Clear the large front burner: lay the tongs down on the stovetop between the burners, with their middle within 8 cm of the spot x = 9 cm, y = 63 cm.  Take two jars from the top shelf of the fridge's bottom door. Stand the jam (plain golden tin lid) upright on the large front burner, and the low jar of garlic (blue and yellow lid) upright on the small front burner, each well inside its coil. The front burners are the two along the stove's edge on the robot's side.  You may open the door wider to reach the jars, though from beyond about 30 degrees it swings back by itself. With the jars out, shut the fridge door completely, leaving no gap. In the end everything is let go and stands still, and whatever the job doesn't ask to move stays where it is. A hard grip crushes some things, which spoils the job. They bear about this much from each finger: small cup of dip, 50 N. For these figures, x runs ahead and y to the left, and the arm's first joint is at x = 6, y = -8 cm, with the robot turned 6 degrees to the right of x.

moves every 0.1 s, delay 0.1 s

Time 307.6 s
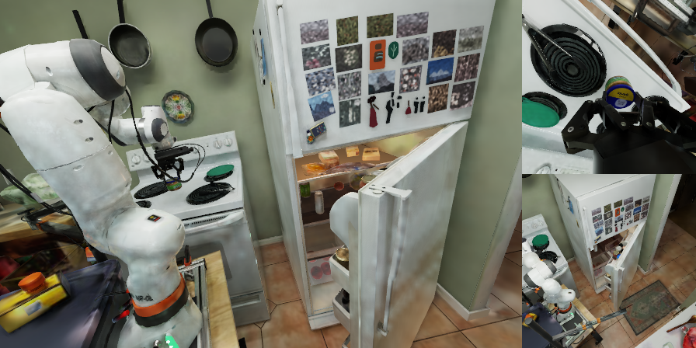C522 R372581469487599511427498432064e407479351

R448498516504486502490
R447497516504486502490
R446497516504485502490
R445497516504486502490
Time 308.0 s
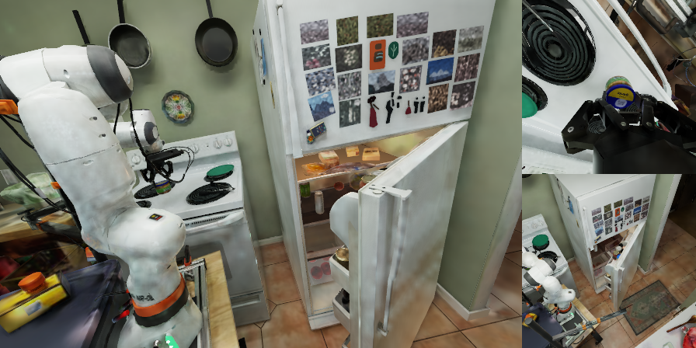C522 R358583469486599509437498422064e408480356

R444497516504486503490
R443498515504487503490
R442498515504487504490
R441498515504487504490
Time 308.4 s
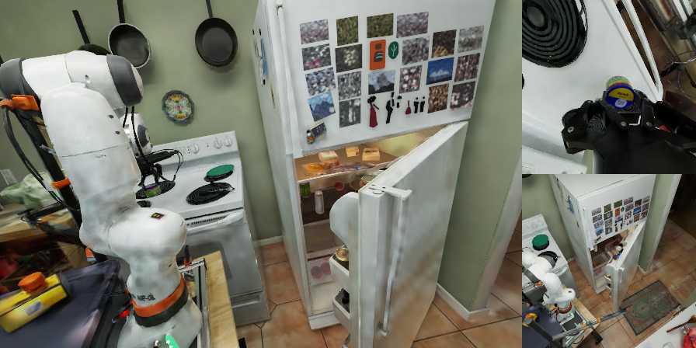C522 R342584468485599507451499413064e408482365

R441497515503488504490
R442497515503489504490
R447497515503490504490
R453496514502492504490
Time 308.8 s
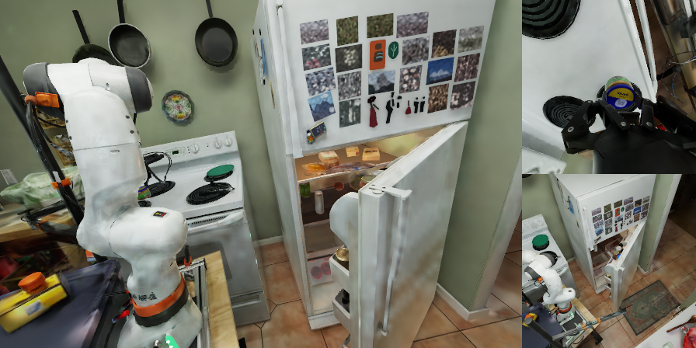C522 R330586468484598506462499408064e408485372

R460495513502494503490
R466494513502495503490
R472493511501497503490
R476493511501498502490
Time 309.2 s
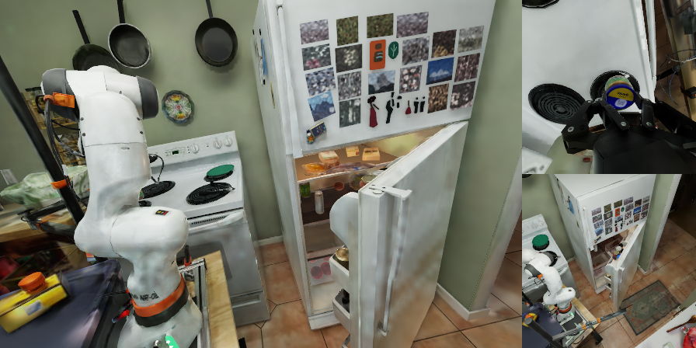C522 R322587469482598505469499405064e408487378

R479492510501498502490
R480492510502498502490
R480492509502499502490
R480492509502499502490
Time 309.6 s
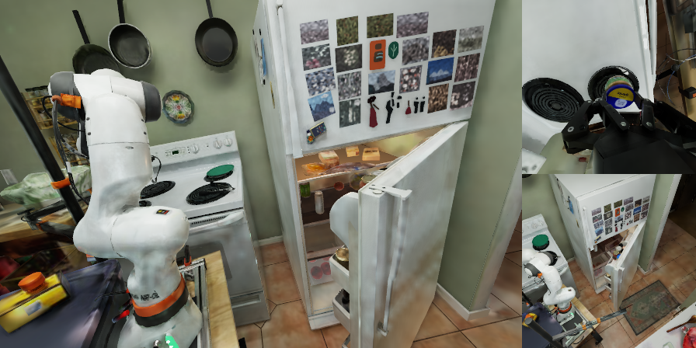C522 R318587469482598504471499404064e407489381

R481492509
R484492509
R487492509
R490492509
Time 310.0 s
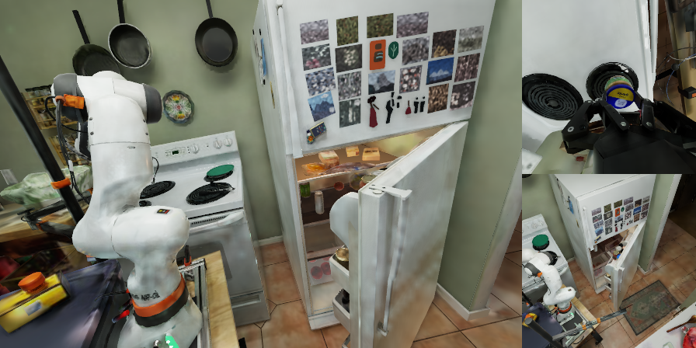C522 R316587469482598504473499404064e407490382

R491492509
R491491509
R492493508
R494495505
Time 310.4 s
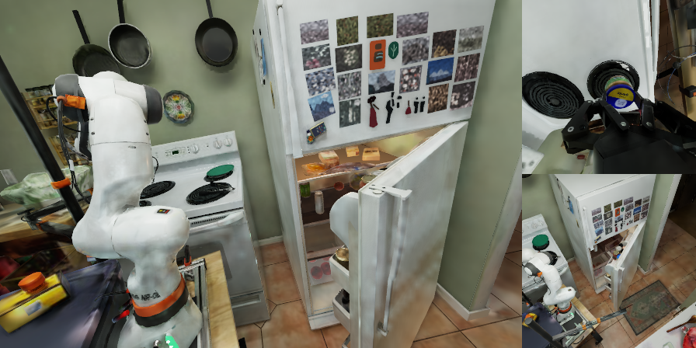C522 R314586470481598505472500404064e407490383

R497498503
hold
hold
hold
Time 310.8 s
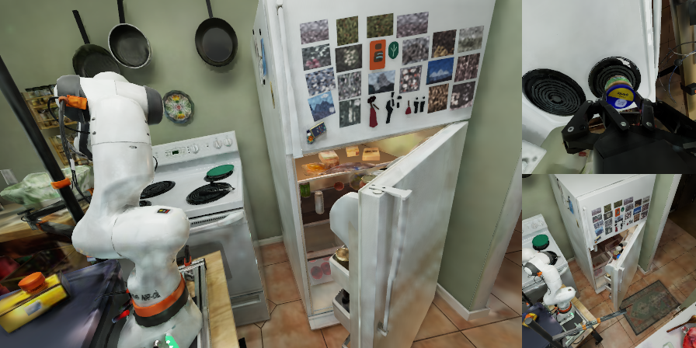C522 R313585471480598506472500404064e407491383

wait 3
R493508502500499500490
R486516504
R486516504
R482519505
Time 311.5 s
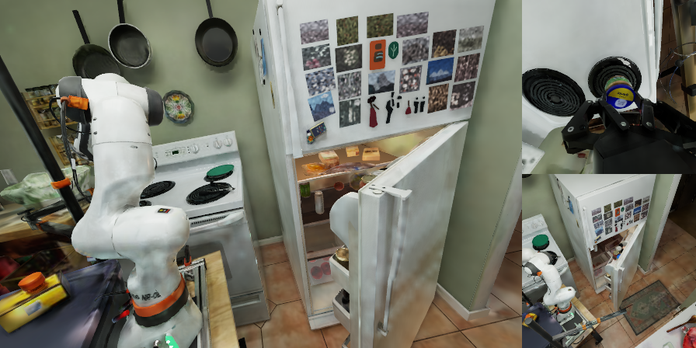C522 R312588471481598505472500404064e406492385

R483519507
R483518508
R486517507
R489515506
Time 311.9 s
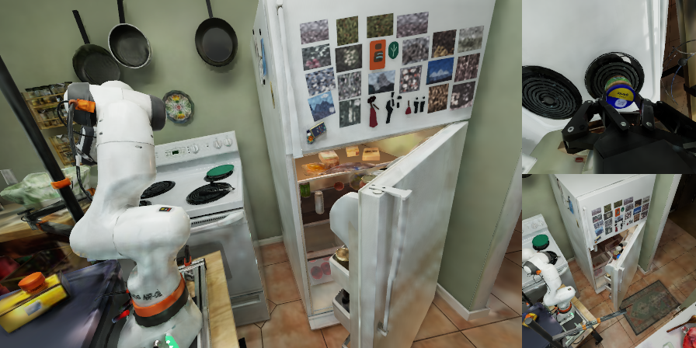C522 R308593472482598505473499404064e404495389

R492513505
R494511505
R495508504
R496508503
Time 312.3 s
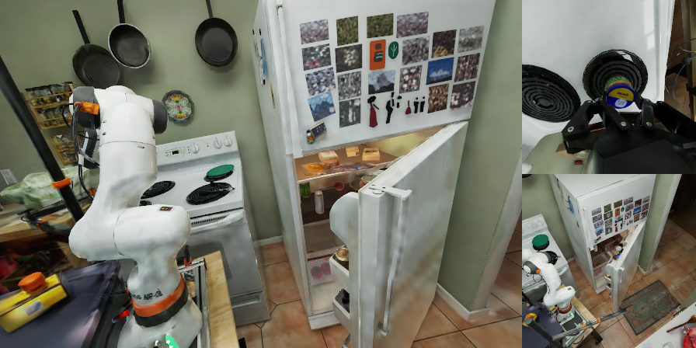C522 R307597473481598504473499404064e404497392

R496508503
R496508502
R496506502
R497504502
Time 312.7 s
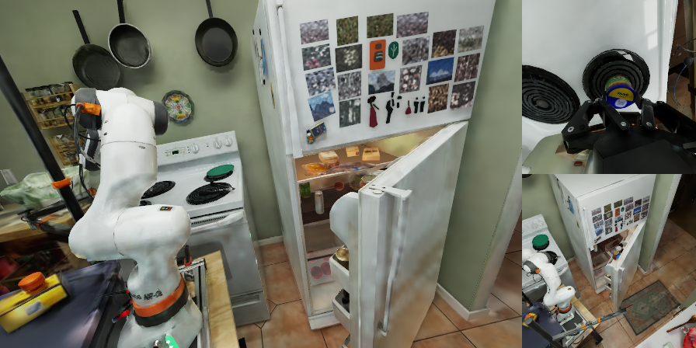C522 R307599473481598504473499404064e403498393

R497502502
R497501502
R497500501
R497500501
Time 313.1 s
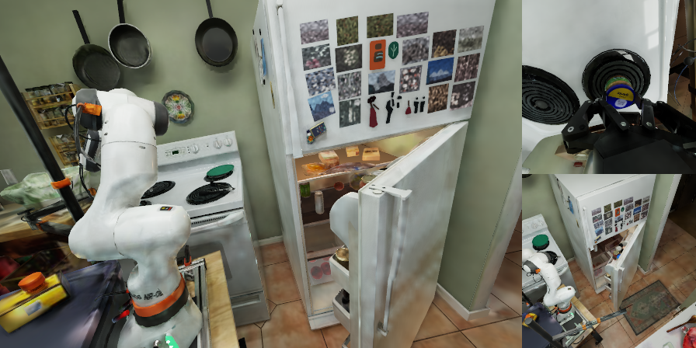C522 R307599473481598505472499404064e403498393

R498501501
hold
hold
hold
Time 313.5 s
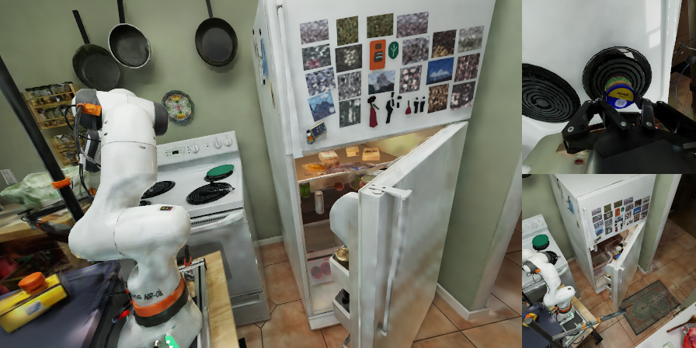C522 R306599474480598505472500404064e403498393

hold
hold
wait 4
R501500498500500500515
R501500498500500500515
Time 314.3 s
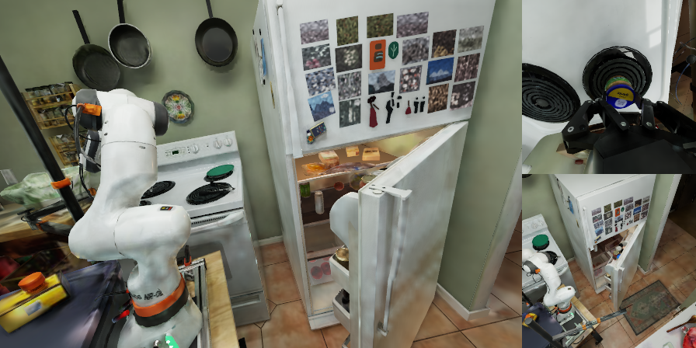C522 R306599474480598505472500404064e403498393

R501500498500500500515
R502500498500500499508
R505488497
R509475496
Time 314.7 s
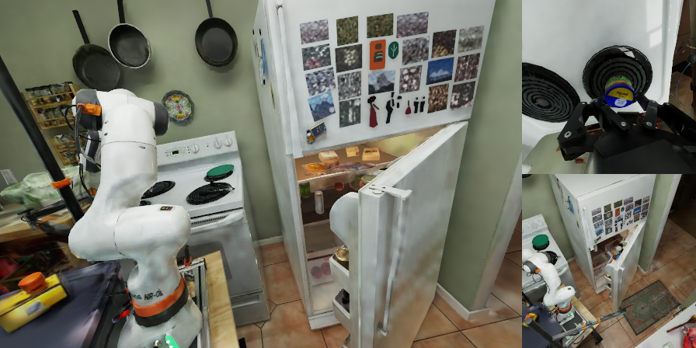C522 R306599474479598506472500404079e403498392

R518466496500500499509
R528462494498500498509
R541472495497500497507
R550483495497499497500
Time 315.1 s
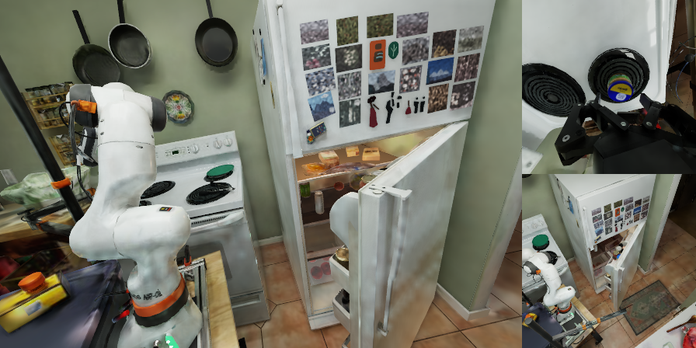C522 R310590475481598508470502405088e405494388

R554493496497499497500
R555498495496499497500
R554499495496498497500
R552498495496498497500
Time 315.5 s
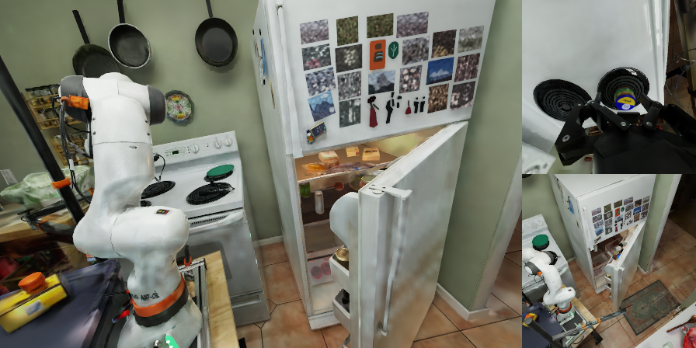C522 R326589477484598507469502405088e409490383

R551497495497498497500
R550496494497498497500
R550496494497498497500
R550496494497498497500
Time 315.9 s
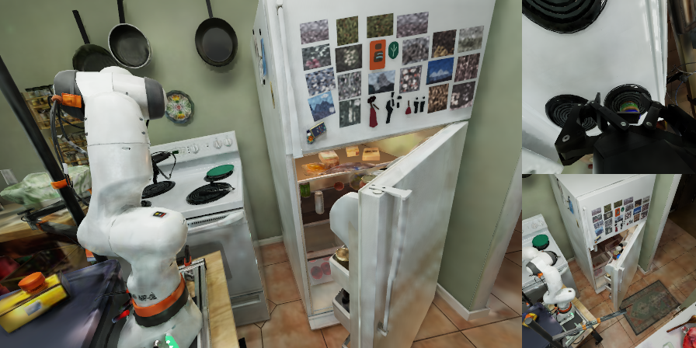C522 R341589478487599506468502405088e412487378

R550496495497498497500
R549497496497499498500
R549497496497499498500
R550497497497499498500
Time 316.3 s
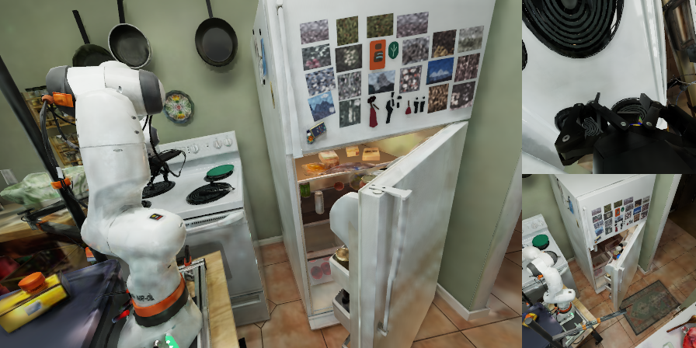C522 R356589479490599505467502406088e414485374

R549497497497498498500
R548497497497498498500
R548498497497498499500
R547498497497498499500
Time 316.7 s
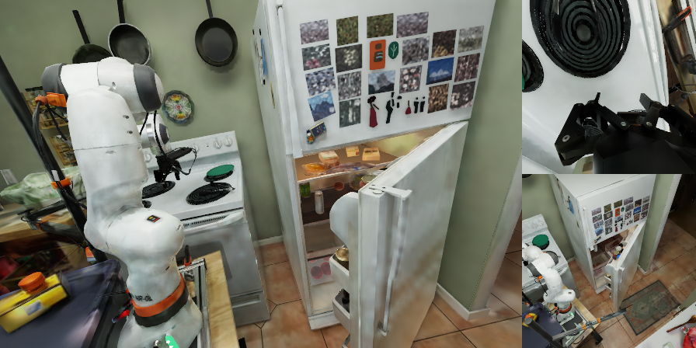C522 R372589480494600505465502406088e415484371

R547498497497498499500
R546499497497498499500
R545499497497498499500
R545499498497498500500
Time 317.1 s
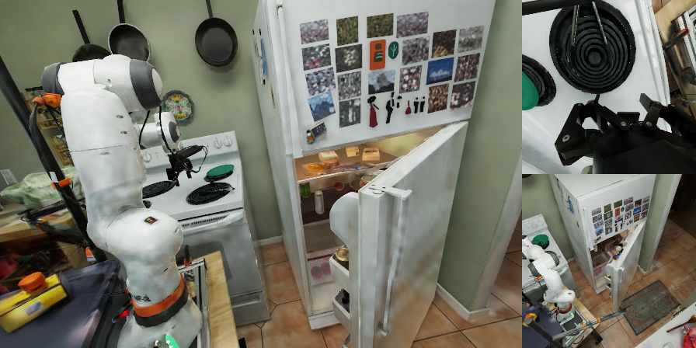C522 R387590481497600504464502407088e416483369

R545499498497498500500
R546500499497498500500
R544500499497498500500
R540500499497498500500
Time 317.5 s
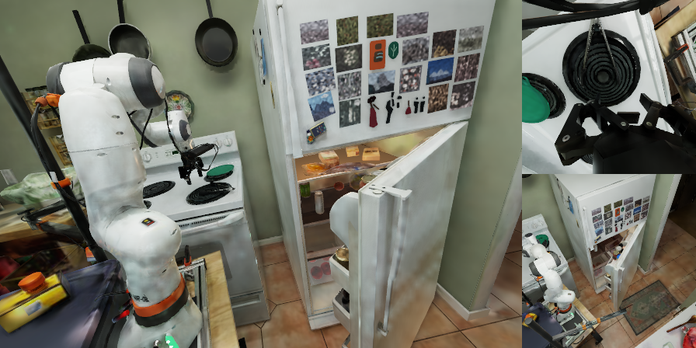C522 R402591483498600503463502407088e418483369

R534500498497498500500
R527500498497497499500
R521500499497497499500
R516500499497496500500
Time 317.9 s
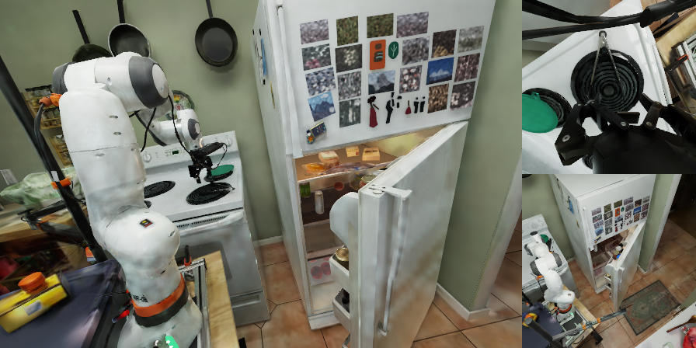C522 R412591483500600502462502408088e420483369

R513499500497496500500
R512499500498496501500
R511499501498497501500
R510499501498497501500
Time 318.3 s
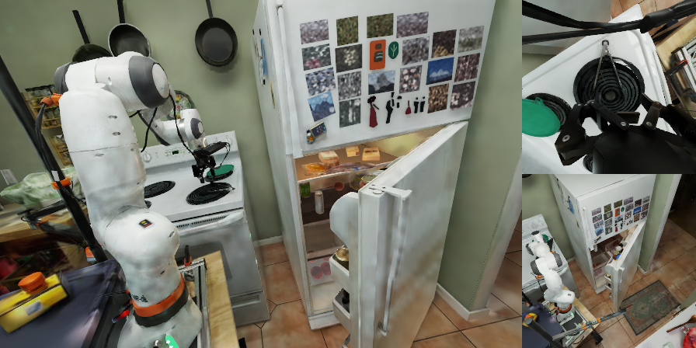C522 R416591483500600502462502408088e421483369

R509500502498497501500
R509500502498497501500
R506499502498496501500
R503499502498496501500
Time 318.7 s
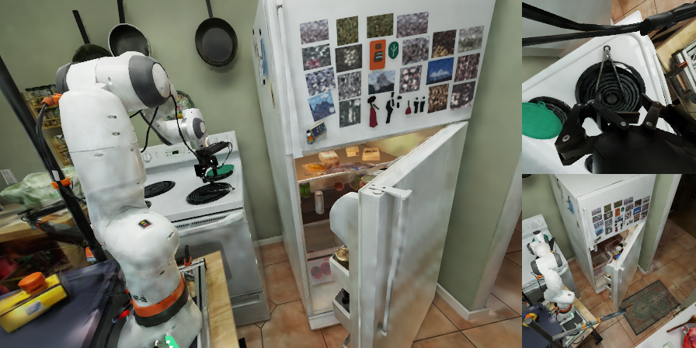C522 R418591482501600502461502408088e421483369

R501499502498496501500
R500499502498496501500
R500499502498496501500
R499499502498497501500
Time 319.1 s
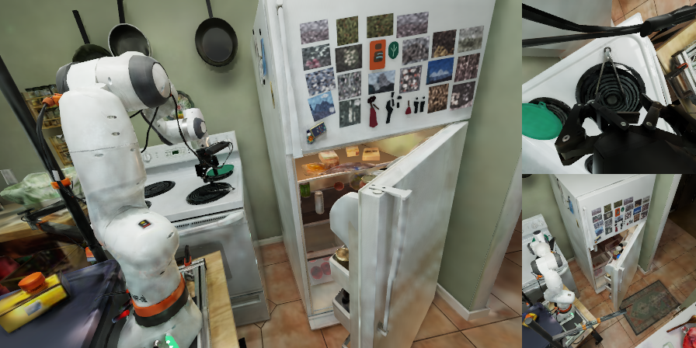C522 R419591482501600502462502407088e421483369

R499499502498497501500
R499499503
R499500503
R499501503
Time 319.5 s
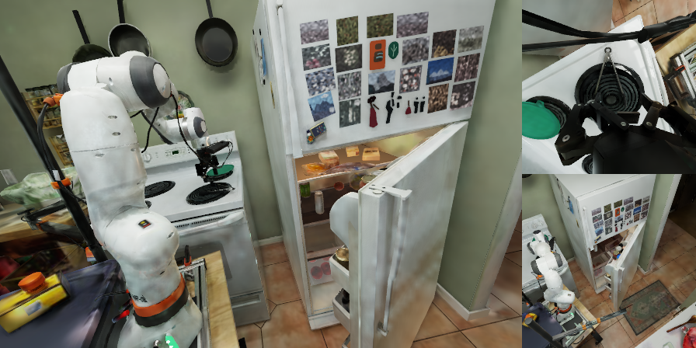C522 R419591483501600500464501407088e422484369

R499502502
R499501501
hold
hold
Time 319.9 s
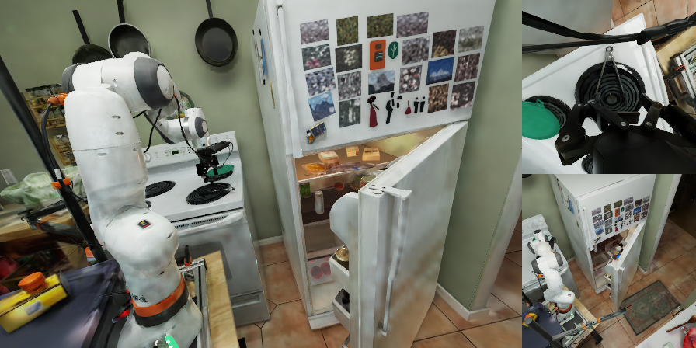C522 R419591483500600500465500406088e422484371

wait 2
R510505501
R519511504500499500500
R526517506
R528522509
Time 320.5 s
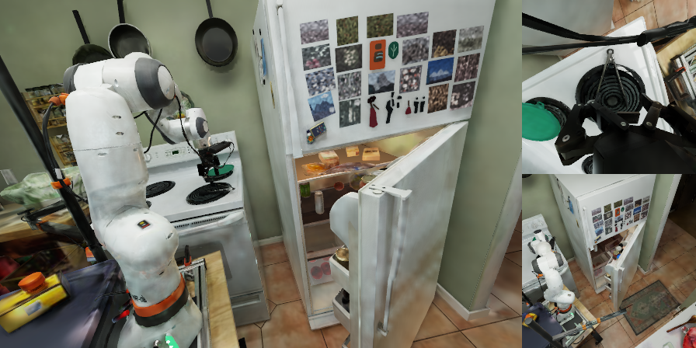C522 R422593483501600499465499406088e424485372

R520519509
R512521509502498501500
R505521508
R501517507
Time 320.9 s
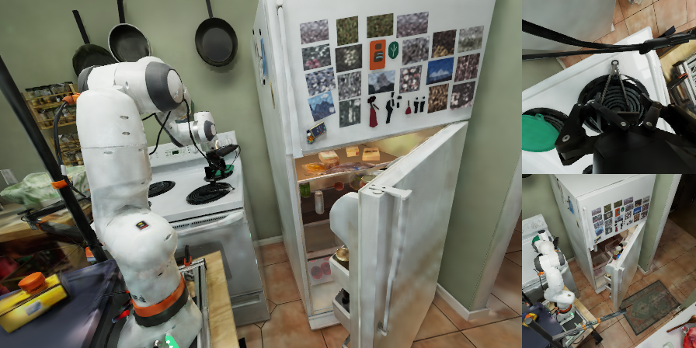C522 R428598484500600498466498406088e427486374

R500517505
R500516504
R500516503
R500516503
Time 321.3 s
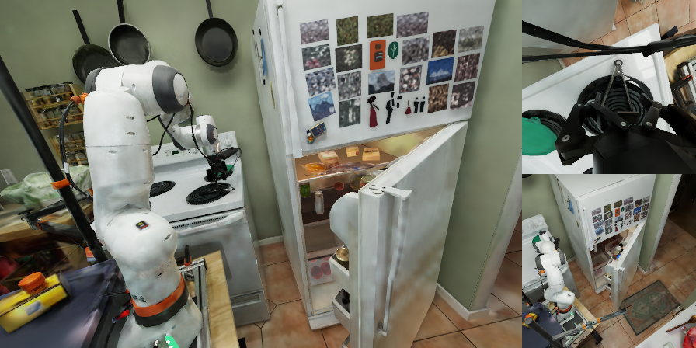C522 R428602485500600498467498406088e429487377

R500513502
R500513501
R500513501
R500514500
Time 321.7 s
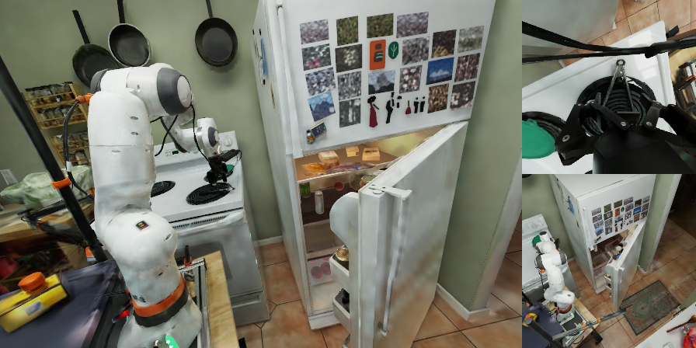C522 R428604486499600498468498405088e430488378

R500512500
R499510499
R499507500
R499506499
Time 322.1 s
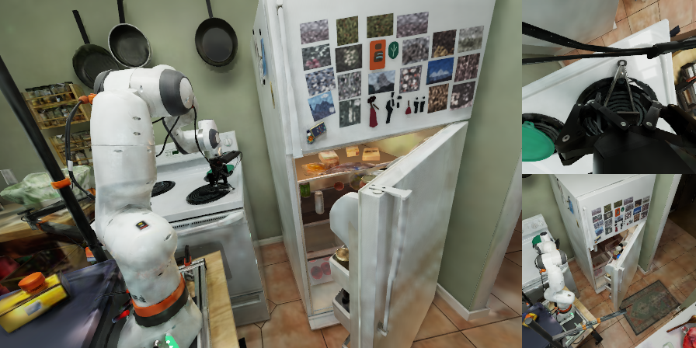C522 R428606486499600498468498405088e430489379

R499505499
R499505499
R499504499
R500502498
